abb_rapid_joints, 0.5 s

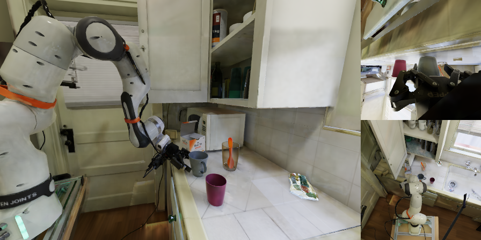R joints -11 29 25 -131 -109 116 152, 587 -19 40, 58 -66 -47, 75 66 0, 88. Camera 260 -535 384, 44 88 -18, 90 -44 -1
MoveAbsJ [-10.8,28.7,25.1,-130.8,-109.3,116.0,152.1], vmax, fine, tool0;
g_MoveTo 87.6;

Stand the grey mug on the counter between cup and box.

MoveAbsJ [-9.7,14.3,31.6,-139.6,-98.1,115.7,148.4], vmax, fine, tool0;
